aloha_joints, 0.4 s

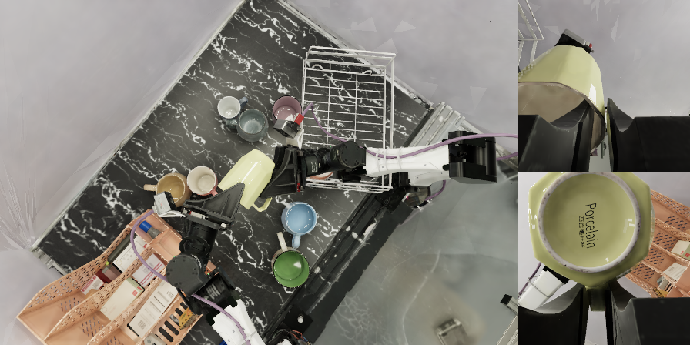R joints 35 86 43 63 -16 72, 310 15 319, 57 75 33, 51 -1 -86, 14. L joints -14 88 75 15 55 -92, 352 49 381, 35 -94 2, 1 3 100, 9. Camera 278 68 1057, 9 -10 -99, -78 -62 0
[-0.240, 1.539, 1.307, 0.253, 0.965, -1.611, 0.10, 0.606, 1.494, 0.749, 1.098, -0.285, 1.258, 0.15]

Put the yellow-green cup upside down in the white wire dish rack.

[-0.176, 1.509, 1.281, 0.215, 1.045, -1.581, 0.35, 0.519, 1.435, 0.682, 1.050, -0.426, 1.257, 0.00]
